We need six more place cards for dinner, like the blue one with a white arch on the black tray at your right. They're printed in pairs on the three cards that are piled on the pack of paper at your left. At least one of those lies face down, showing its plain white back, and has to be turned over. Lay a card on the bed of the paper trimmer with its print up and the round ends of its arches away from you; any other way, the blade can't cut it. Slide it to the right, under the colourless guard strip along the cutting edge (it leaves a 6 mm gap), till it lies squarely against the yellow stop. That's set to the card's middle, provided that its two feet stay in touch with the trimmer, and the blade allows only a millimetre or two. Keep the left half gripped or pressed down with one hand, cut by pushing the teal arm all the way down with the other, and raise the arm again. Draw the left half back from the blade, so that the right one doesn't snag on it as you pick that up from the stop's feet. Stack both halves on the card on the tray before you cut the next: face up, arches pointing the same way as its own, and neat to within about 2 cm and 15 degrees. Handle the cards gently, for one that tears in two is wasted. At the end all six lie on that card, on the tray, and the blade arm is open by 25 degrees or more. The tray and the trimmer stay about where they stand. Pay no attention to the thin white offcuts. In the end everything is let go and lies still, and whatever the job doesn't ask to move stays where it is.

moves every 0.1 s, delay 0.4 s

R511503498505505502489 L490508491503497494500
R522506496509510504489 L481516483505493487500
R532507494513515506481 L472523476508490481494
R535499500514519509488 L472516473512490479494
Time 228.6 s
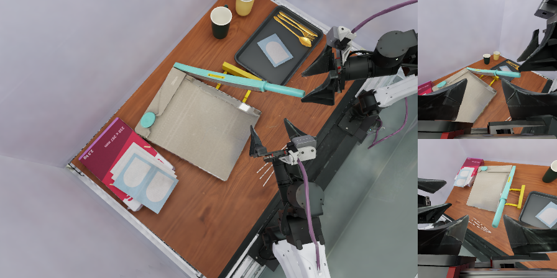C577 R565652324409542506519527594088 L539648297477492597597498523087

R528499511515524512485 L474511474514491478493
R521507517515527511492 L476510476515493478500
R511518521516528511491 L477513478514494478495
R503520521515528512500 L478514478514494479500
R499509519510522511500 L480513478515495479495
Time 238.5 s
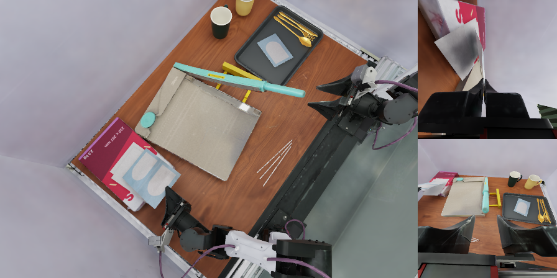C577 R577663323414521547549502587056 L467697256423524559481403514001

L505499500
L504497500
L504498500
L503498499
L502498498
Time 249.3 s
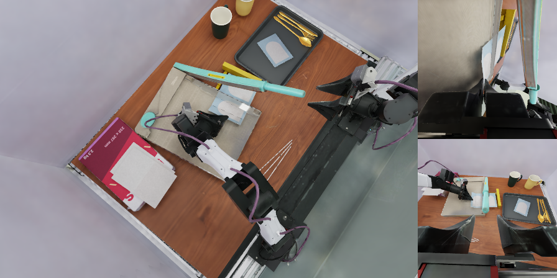C577 R578663323414521547549501587056 L518721326543551574523414546001

L497501499
L498501499
L498501500
L498501499
L498501500
L498501500
L498501500
L498501499
L498501499
L498501499
L499501500
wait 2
R494505503498499495500
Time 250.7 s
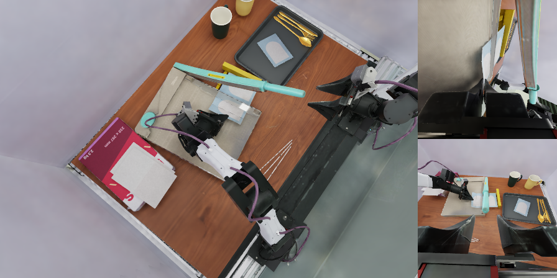C577 R578663323414521547549501587056 L517721326543551575523414546001

R487511505496499491500
R482515507494499489500
R479513508493499490500
R486506503493498494500
R486502501494497497489
R486500501495497500489
R485499504496499501492
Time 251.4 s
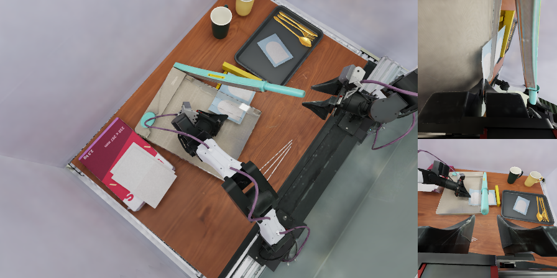C577 R574668325417529548550497587056 L517721326542551575523414546001

R487496502497499502500
R487496501497499503491
R488496501498498503491
R487496503498499503493
R487498503498499503500
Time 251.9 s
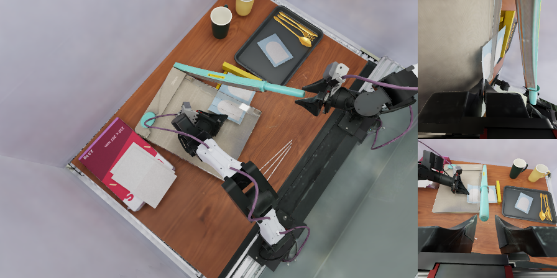C577 R570672327419537546549498587046 L517721326542551575523414546001

R487500503
R489500503
R492500502
R494500501
R495500500
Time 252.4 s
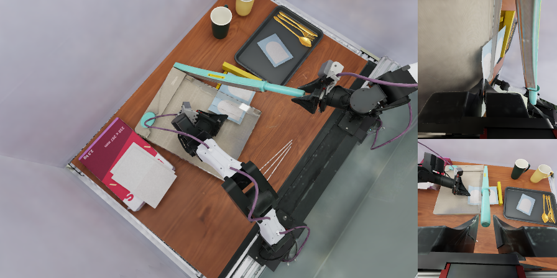C577 R567673328419537545548499588037 L517721326542551575523414546001

R496500501
R497501501
R498501501
hold
hold
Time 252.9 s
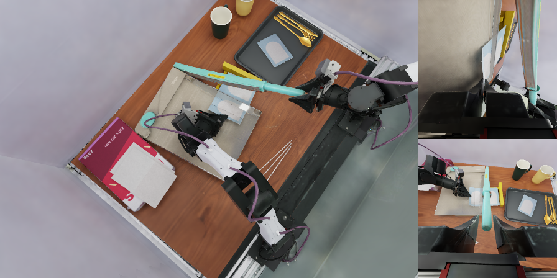C577 R565673329418536544548501588037 L517721326542551575523414546001

hold
hold
hold
L502500500
L503500500500501500500
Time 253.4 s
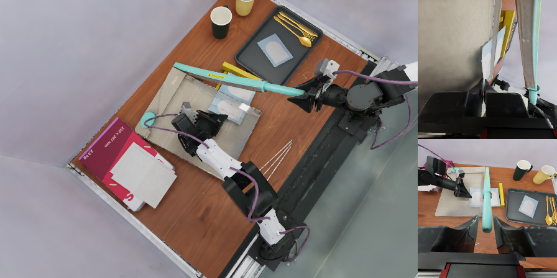C577 R565673329417535544547501588037 L517721326542551575523414546001

L505500500
L505500501500502500500
L506500501
L508500501500503500500
L508500501500503500500
L508501501500503500500
L507501500
L506501499
L506501499
L506501499
L506500499
L505500499
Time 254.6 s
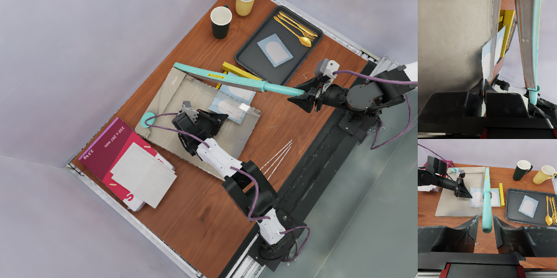C577 R565673329417535544547501588037 L517721327543551575523414546001

L503500499
hold
hold
hold
R500500500500500500493
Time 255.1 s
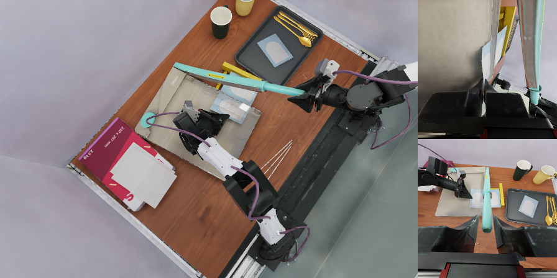C577 R565673329417535544547501588037 L519721327544552574524414545001

R500500500501500500493
R500500500501500500495
hold
hold
hold
R500499500500500500492
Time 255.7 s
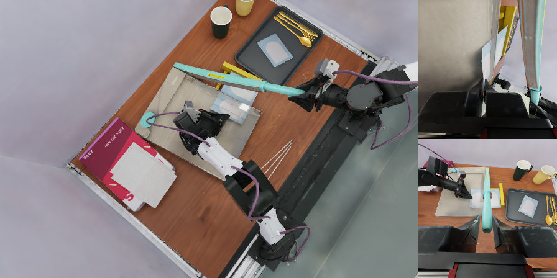C577 R565673329418536544547501588030 L519721327544552574524414545001

R500499500500501500492
R500499500500501500494
R499499498
R499498498
R500498498
R500498498499499501490
R500498499499499501490
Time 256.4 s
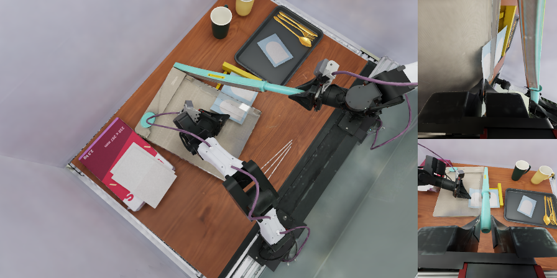C577 R565673329418536545548500587023 L519721327544551574524414545001

R499498499499500501491
R499498499499499501491
R499498498499499501491
R499498499
R499498498
R499498498
R499498498
R500498499
R500498499
R500498500
R500498500
R500498500
R500498499
R500498499
R500498499
hold
hold
hold
hold
L501500500
hold
L501500501
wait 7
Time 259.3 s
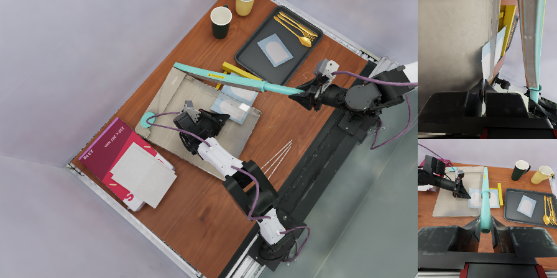C577 R565673330418536545548499587022 L519721326544551574524414545001

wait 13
R505513497498500498490
R510527494497500496490
R514537492497500495490
R517549489497500493490
R519556489497500490490
R518558489498500489490
R518562489498499487490
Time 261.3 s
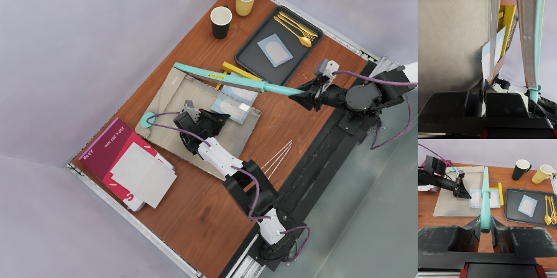C577 R565675329418536545548501588022 L519721327544551574524414545001

R518566490498499486490
R517567490498498486490
R515570490498498485490
R514571491498497485490
R513570492499497484490
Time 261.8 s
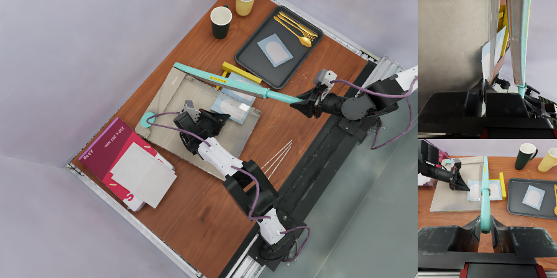C577 R570687327419539544550505586022 L519721327544551574524414545001

R510558493499497486490
R507549495499498488490
R506545496500498489490
R506547495499498489490
R505544496499498490490
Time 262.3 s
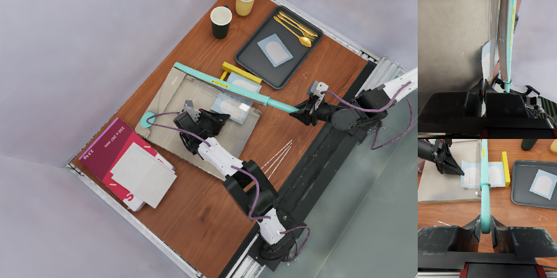C577 R574705324423547542550504587022 L519721327544551574524414545001

R504536496499498492490
R503532497500498493490
R503530496500498493490
R503529497499498493490
R503528497499498493490
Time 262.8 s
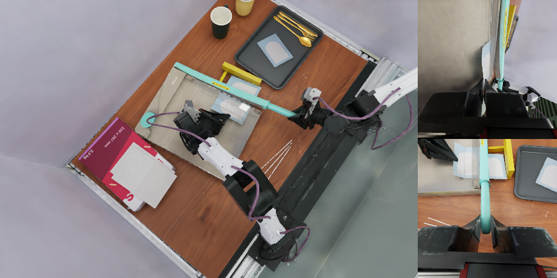C577 R576713324425552541550503587022 L519721327544551574524414545001

R503526497499498493490
R503524496499498494490
R502522496499498494490
R502520496499498494490
R502519497499498494490
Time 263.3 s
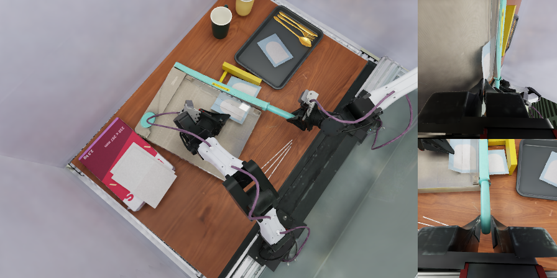C577 R576717324426553541550502587022 L519721327544551574524414545001

R502518496499498495490
R502518496499498495490
R502516496499498495490
R502512497499498496490
R502510497499498497490
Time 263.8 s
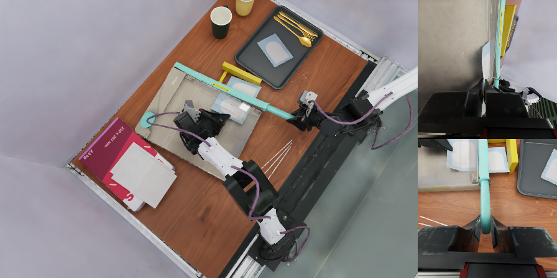C577 R576719323427554541550501587022 L519721327544551574524414545001

R501506498
R501503498
R501503498
R501503498
R501503498
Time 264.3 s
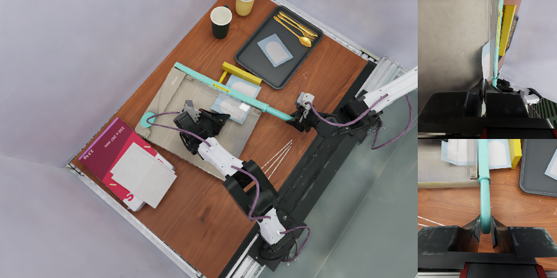C577 R576722323428556541550500587022 L519721327544551574524414545001

R501503498
R501503498
R501503498
R501503498
R501503498
R501503498
R500489499499499496490
R499474500497499493490
R498462501496498491490
R497449501496498491490
R495439503497499494490
R494436504498499495490
R491435506498499496490
R490434506498499496490
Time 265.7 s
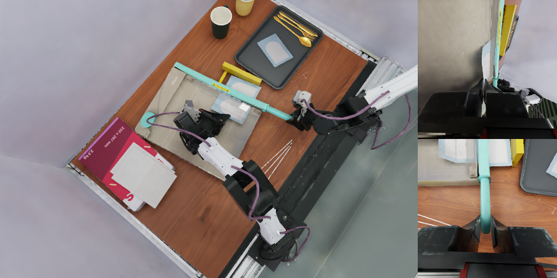C577 R576719323433564538549500587022 L519721327544551574524414545001

R489436506498499496490
R487437508498499496490
R485438508498499497490
R485440509499499497490
R483440510499499498490
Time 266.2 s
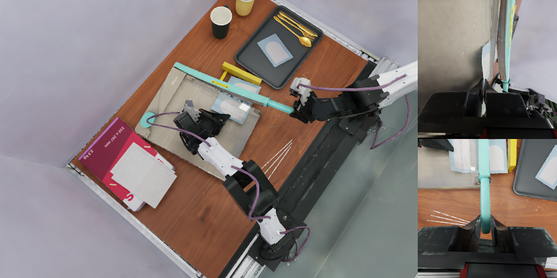C577 R574703325442574533549500587022 L519721327544551574524414545001

R481440511499499498490
R481442511499499498490
R479442512499499499490
R477443513499499499490
R477445513500499500490
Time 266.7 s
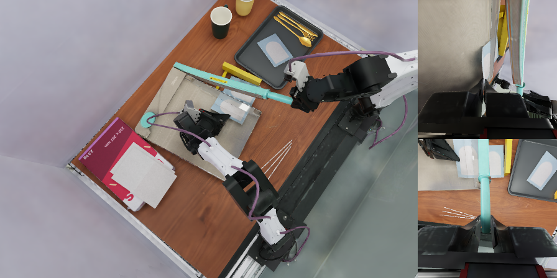C577 R570686327452583528549499587022 L519721327544551574524414545001

R483458510
R489472506503499505490
R493482505503499507519
R493483504503499507519
R494484504504499507517
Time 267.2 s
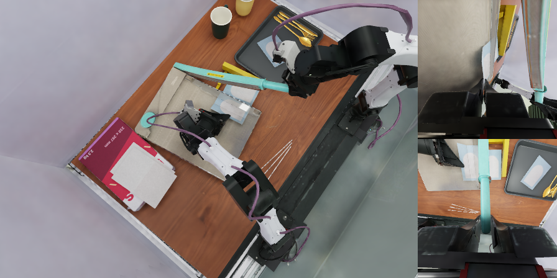C577 R563670330462590523549499587022 L519721327544551574524414545001

R502489508505500503500
R504493507505501501500
R505494506505501500500
R506495506504501500500
R519491499504503502500 L498500496
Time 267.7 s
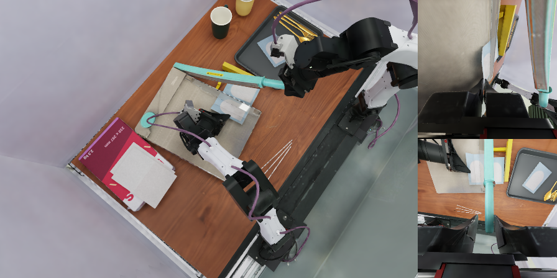C577 R559665330457588520548503588041 L519721327544551574524414545001

R531487494504506505500 L496499492
R542480488503508509500 L494499488
R535481492501507508500 L496499490
R530492496498511511500 L494498485
R524509500496515511500 L492498482
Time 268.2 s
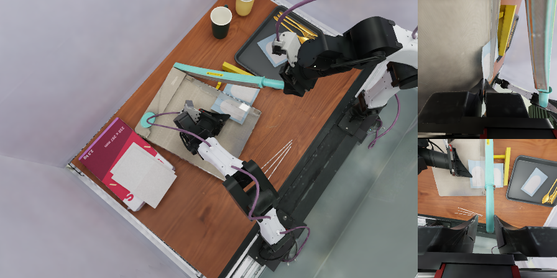C577 R559663330453585523548502588041 L519721327544551574524414545001

R518533503492518511500 L490497477
R510538503489519514500 L489497475
R501541507486520517500 L490497474
R495542506485520519500 L491496474
R493544507484520520500 L496496480
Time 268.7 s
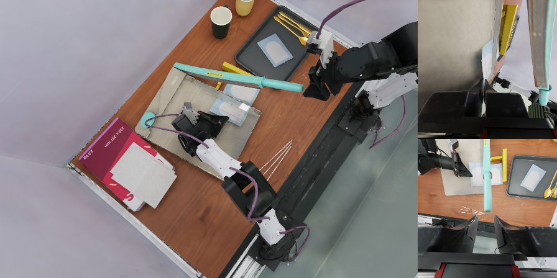C577 R572660325443578527554511583041 L517722324545551573524414545001

R493544508483520520500 L499496485
R492542509483520520495 L502496490
R492541509483520520495 L503496493
R489541510483519520495 L503496493
R488541511484519520500 L503496493
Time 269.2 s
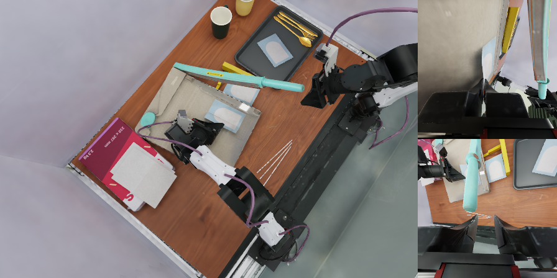C577 R576678326435571526565534568041 L513722317544552574524414546001

R484539513484519520500 L503497494
R480537515484519520500 L502497497
R476534517483519520500 L501496500
R473532519483519520500 L500497501
R469533519483519520500 L500497501
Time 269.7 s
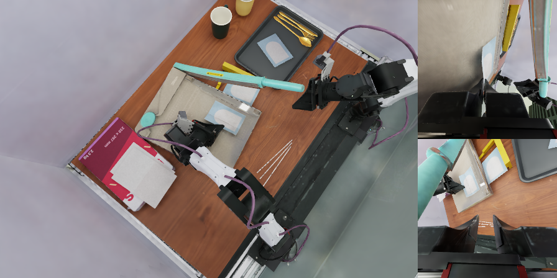C577 R574696328427562528567558546036 L514722316544552573525415546001

R468533520483518520500 L500497501
R476521515488514516500 L500497502
R478515515488513516500 L500497502
R480510514489512516500 L500497501
R483518516490512514500 L499498501
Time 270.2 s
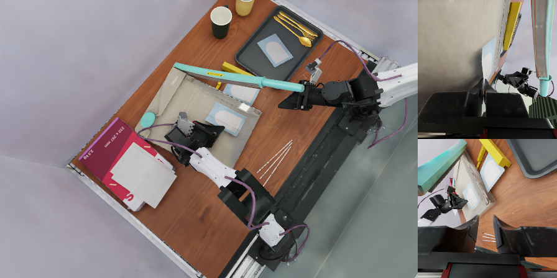C577 R566709333422553533562575523036 L514722315545552573525415546001

R493520514492509508500 L499498501
R495515512493508508500
R496509512494508508500
R497514512494507506500
R501519512495507503500
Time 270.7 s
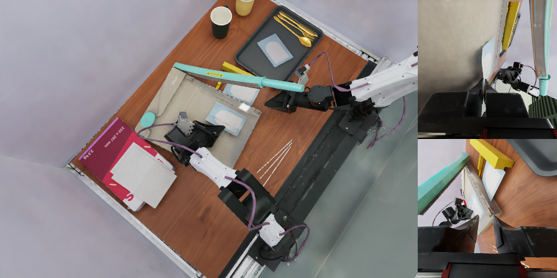C577 R556716337419545537551586505036 L514721315545551573525414545001

R502517511495506502500
R503517510496506502500
R503517510496506501500
R504518511496506501500
R505515510497505500500
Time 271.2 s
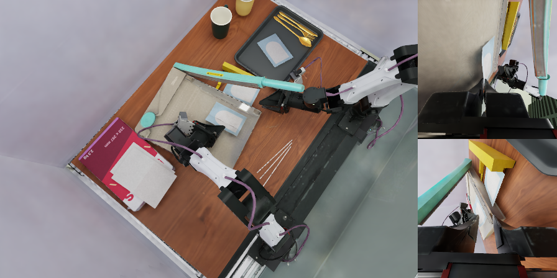C577 R552718339417539540541591496036 L514721315545551573524414545001

R506512509498504499500
R507510508498503498500
R508511508499503498500
R509512507499502497500
R509513507499502497500
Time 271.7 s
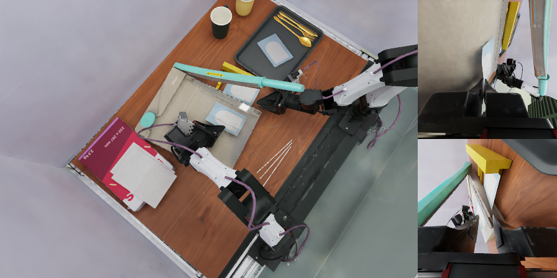C577 R550720340417537541537592492036 L514721315545551573524414545001

R509514506499502496500
R508512503499501496500
R504507500
R502503499
R501502499
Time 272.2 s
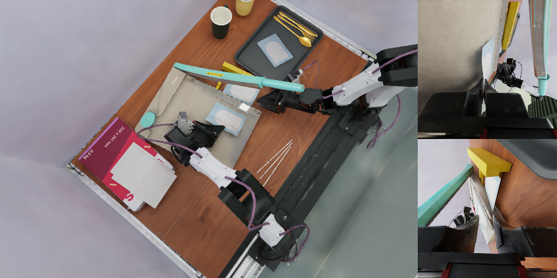C577 R550720341417537542536593490036 L514721315545551573524414545001

R502503499
R501502499
R501502499
hold
hold
hold
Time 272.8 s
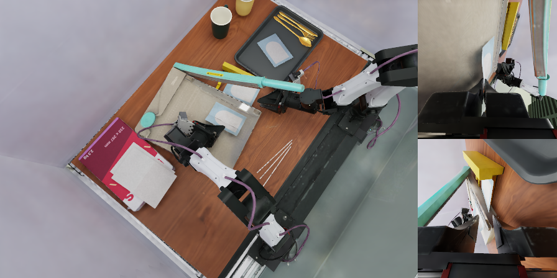C577 R552722342418539543538592489036 L514721315545551573524414545001

hold
R499498500
R499498500
R494503506
R489508510
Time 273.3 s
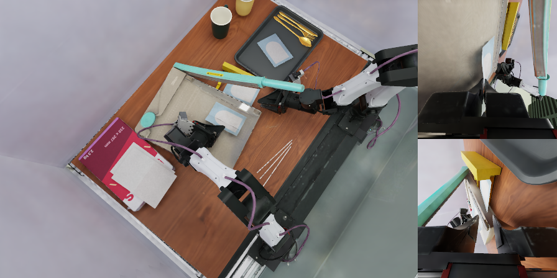C577 R552723342419540543539591489036 L514721315545551573524414545001

R487509512
R481504510
R476493507501498505500
R475489506502498506500
R480490504502498505500
R483492503502498504500
R483491503502498504500
R482492505501498504500
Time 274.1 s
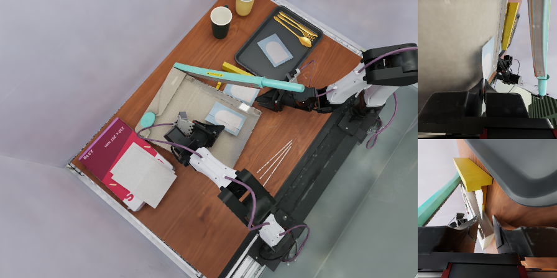C577 R549728347421543544542590487035 L514721315545551573524414545001

R481492505501498504500
R483493505501498503500
R485493502502498503500
R488493501502498503500
R491495500502499502500
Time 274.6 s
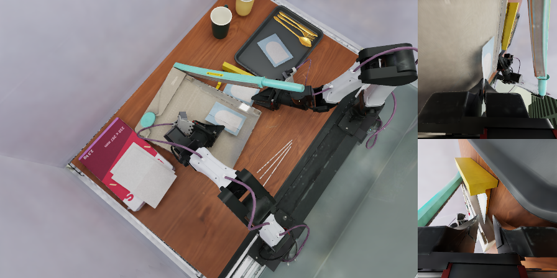C577 R547728348420542544541590488035 L514721315545551573524414545001

R491495500
R491494501501499502500
R491494501501499502500
R492495501
R495498500
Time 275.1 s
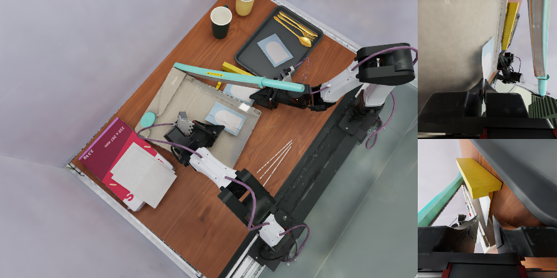C577 R545728348420542543541591488035 L514721315545551573524414545001

hold
hold
R499498501
R499497501
R499497500
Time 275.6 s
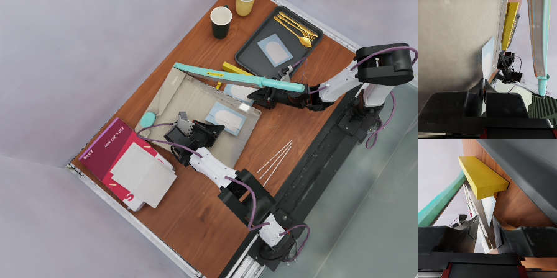C577 R543727348419540543540591489035 L514721315545551573524414545001

R499498500
R500498499
R500498499
hold
R499492500500500501482
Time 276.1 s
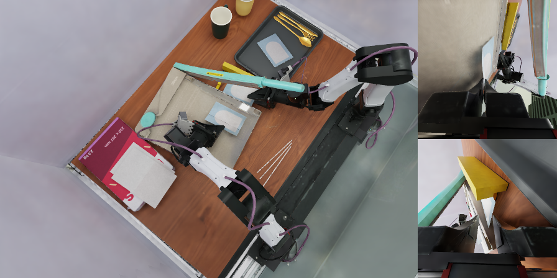C577 R543727349419540543540591489035 L514721315545551573524414545001

R498485501500500501482
R498480501500500501477
R497475501500500501489
R499480501500500500487
R501490501
R503499501
R503501501
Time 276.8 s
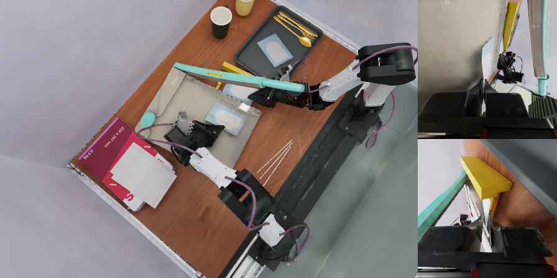C577 R542724349419539543538592489009 L514721315545551573524414545001

R503499501
R509483497
R517470493
R519455492
R521452492
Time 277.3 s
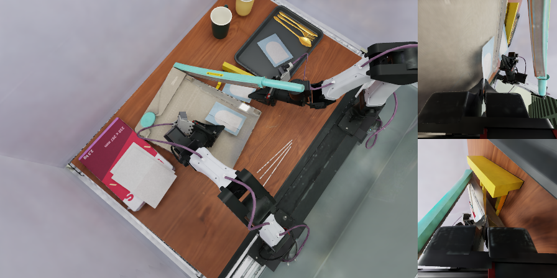C577 R542721349419540543539592489002 L514721315545551573524414545001

R518479494500501494500
R512503496500501492500
R506517498499501492500
R504520498499501493500
R502515498500501495500
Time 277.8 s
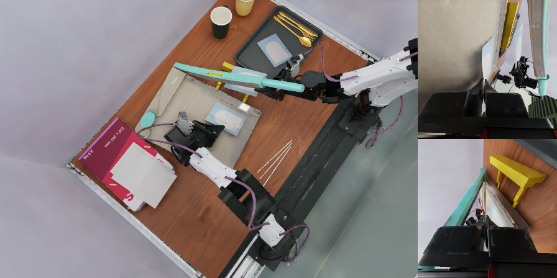C577 R545702348416533542532594490002 L514721315545551573524414545001

R501512498500501497500
R500510498
R500508499
R501504500
hold
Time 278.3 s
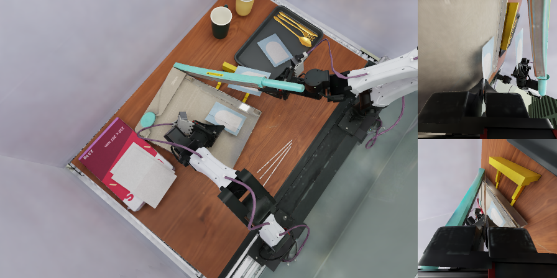C577 R547702347418538543537592490002 L514721315545551573524414545001

hold
hold
hold
R508500512499504501500
R516500526499509501500
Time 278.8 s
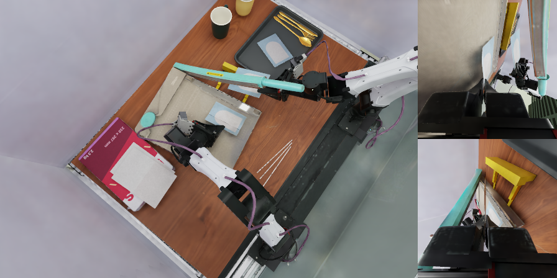C577 R548704347419539543539591490002 L514721315545551573524414545001

R523500537499512502500
R527496545499515503500
R527492546499515505500
R525490544499515505500
R525492543499514505500
R526493543499514505500
R526494542499514504500
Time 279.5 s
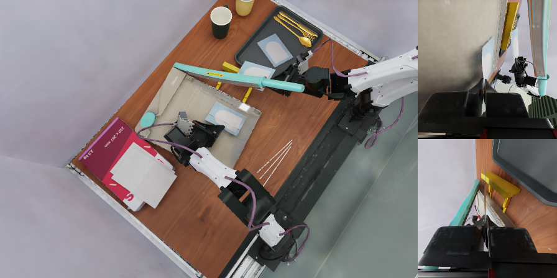C577 R554706356424541551538591484002 L514721315545551573524414545001

R526495541499514504500
R525496540499513505500
R525499537499513505500
R525508534499513505500
R521513529499511505500
